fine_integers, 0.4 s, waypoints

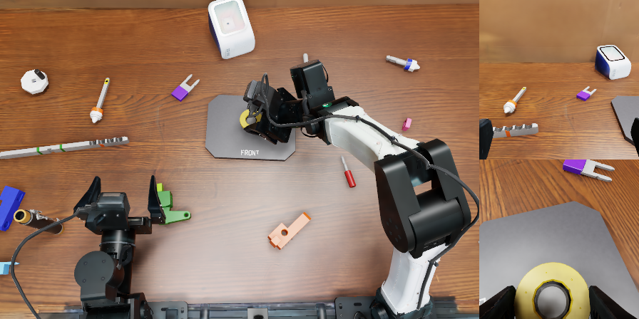R 419 3 58, 25 69 -68, 94 -33 1, 51. L 244 248 178, 100 -1 -9, -1 -100 -1, 98. Camera 49 44 896, 31 -1 -95, -2 -100 0
41939,348,5761,-20562,-14707,-9002,5110,24399,24834,17810,23228,-182,21119,9767

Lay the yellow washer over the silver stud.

41677,311,5503,-20712,-14712,-8878,1056,24399,24837,17836,23221,-181,21128,9765
